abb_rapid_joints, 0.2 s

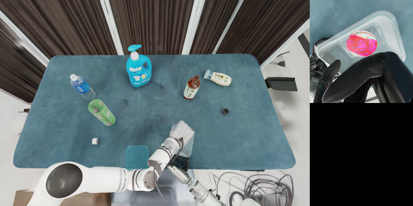R joints 28 -123 -30 -44 -85 90 -109, 320 -158 14, 80 -22 -56, 24 97 -4, 75, tips -35 82 134, -46 144 143, -53 91 109, -55 90 77, -78 87 74. L joints -98 -109 -22 -72 -2 43 71, 369 -169 72, -23 -21 -95, 69 -72 0, 72, tips 13 82 134, 29 144 146, 25 93 80, 41 90 71, 60 84 65. Camera 257 -35 766, 40 -1 -91, -3 -100 0
T_ROB_R: MoveAbsJ [28.0,-122.7,-30.4,-44.2,-85.0,89.8,-108.7], vmax, fine, tool0;
T_ROB_R: g_MoveTo 75.3;
T_ROB_R: Set_thumb [-35.2,81.7,134.0];
T_ROB_R: Set_index [-46.4,143.9,143.3];
T_ROB_R: Set_middle [-53.5,91.3,109.3];
T_ROB_R: Set_ring [-54.5,89.5,76.9];
T_ROB_R: Set_little [-78.1,86.7,73.9];
T_ROB_L: MoveAbsJ [-97.7,-109.3,-21.7,-72.1,-2.1,43.4,71.3], vmax, fine, tool0;
T_ROB_L: g_MoveTo 72.1;
T_ROB_L: Set_thumb [13.3,81.8,134.1];
T_ROB_L: Set_index [29.1,144.5,146.5];
T_ROB_L: Set_middle [25.3,93.0,79.8];
T_ROB_L: Set_ring [40.7,89.7,71.5];
T_ROB_L: Set_little [59.5,83.5,64.8];

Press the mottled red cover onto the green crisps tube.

T_ROB_R: g_MoveTo 52.0;
T_ROB_R: Set_thumb [-35.3,81.1,134.5];
T_ROB_L: MoveAbsJ [-97.7,-109.6,-21.7,-71.9,-1.9,43.4,71.1], vmax, fine, tool0;
T_ROB_L: g_MoveTo 78.9;
T_ROB_L: Set_thumb [13.1,82.6,133.5];
T_ROB_L: Set_index [29.1,144.4,146.5];
